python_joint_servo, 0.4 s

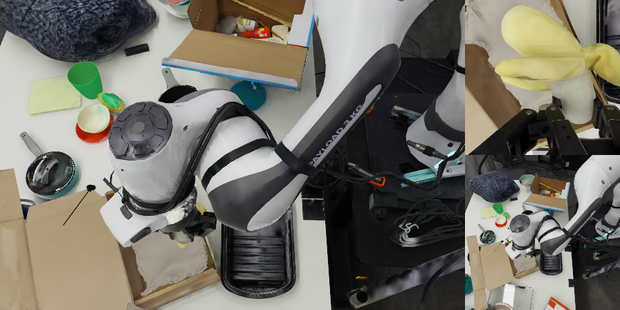R joints 15 21 15 -106 -6 129 -55, 561 307 164, 1 3 -100, -100 5 -1, 31. Camera 438 498 854, 6 -46 -89, -100 -7 -3
arm.servo_j([0.261, 0.368, 0.255, -1.858, -0.099, 2.251, -0.958])
arm.gripper.move(0.031)

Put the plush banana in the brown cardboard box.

arm.servo_j([0.309, 0.584, 0.214, -1.644, -0.155, 2.222, -0.851])
arm.gripper.move(0.000)
